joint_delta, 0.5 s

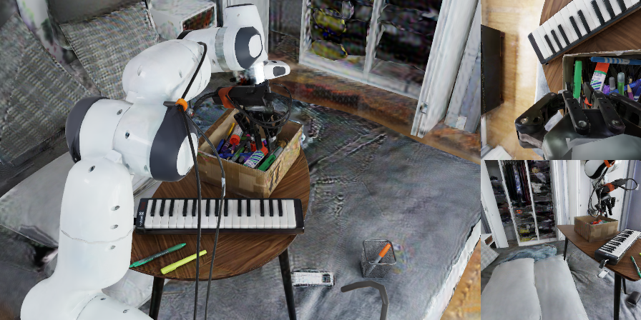R joints 2 19 2 -86 -17 96 11, 625 -33 138, -16 -29 -94, 1 96 -30, 29. Camera -334 -449 980, 68 34 -65, 45 -89 0

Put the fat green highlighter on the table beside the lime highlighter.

R497513495446498572511499
